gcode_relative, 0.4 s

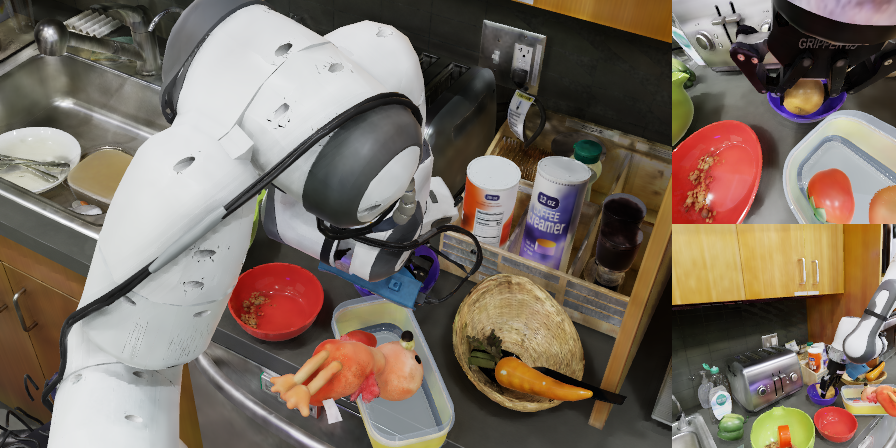R 491 138 42, 20 24 -95, 38 -91 -15, 59. Camera -175 -479 978, 50 54 -68, 73 -68 0

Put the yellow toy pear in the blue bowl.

G91 G1 X0.4 Y0.0 Z-0.5 A-0.1 B0.0 C-0.2 S19.5
